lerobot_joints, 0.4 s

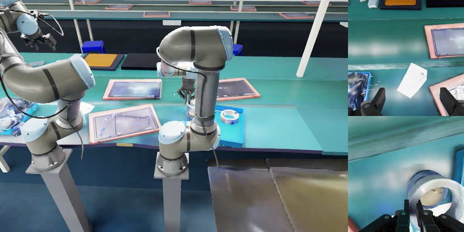R joints -82 -91 -126 -54 91 19, 428 -378 98, 0 0 -100, -20 -98 0, 14. L joints -45 -54 -109 -86 72 41, 373 369 438, 49 0 -87, 0 -100 0, 87. Camera -780 -355 881, 80 4 -59, 5 -100 0
{"right_j1.pos": -82.1, "right_j2.pos": -90.7, "right_j3.pos": -126.4, "right_j4.pos": -54.1, "right_j5.pos": 91.1, "right_j6.pos": 19.1, "right_grip.pos": 16, "left_j1.pos": -44.9, "left_j2.pos": -53.6, "left_j3.pos": -109.1, "left_j4.pos": -85.8, "left_j5.pos": 71.6, "left_j6.pos": 41.1, "left_grip.pos": 100}

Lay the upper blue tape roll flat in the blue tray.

{"right_j1.pos": -92.1, "right_j2.pos": -82.5, "right_j3.pos": -133.9, "right_j4.pos": -54.9, "right_j5.pos": 90.9, "right_j6.pos": 9.1, "right_grip.pos": 0, "left_j1.pos": -44.9, "left_j2.pos": -53.6, "left_j3.pos": -109.1, "left_j4.pos": -85.8, "left_j5.pos": 71.6, "left_j6.pos": 41.1, "left_grip.pos": 100}
